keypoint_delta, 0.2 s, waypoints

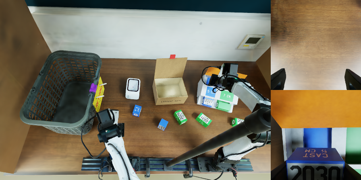R 522 781 570, 18 77 61, 96 0 -29, 58. L -84 836 285, -1 91 42, 100 0 2, 75. Camera 940, 3 84 54, 100 -4 0

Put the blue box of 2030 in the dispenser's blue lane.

R505502504501501497491502504 L500500500505500500496500500
